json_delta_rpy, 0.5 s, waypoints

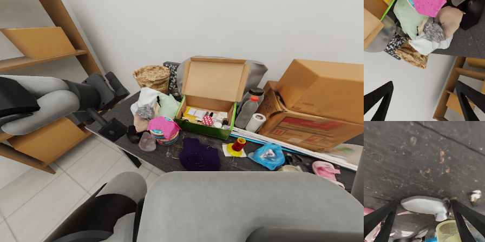R 118 -437 16, 14 0 -99, 0 100 0, 81. L 325 267 324, 79 0 -61, -35 82 -46, 89. Base. Camera 63 60 500, 70 1 -71, 0 -100 -1

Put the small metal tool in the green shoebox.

{"right": {"position": {"x": -0.7, "y": 0.4, "z": -1.1}, "rotation": {"roll": 0.0, "pitch": 0.1, "yaw": 0.0}, "grip": 0.46}, "left": {"position": {"x": 0.0, "y": 0.0, "z": 0.1}, "rotation": {"roll": 0.0, "pitch": 0.0, "yaw": 0.1}}}
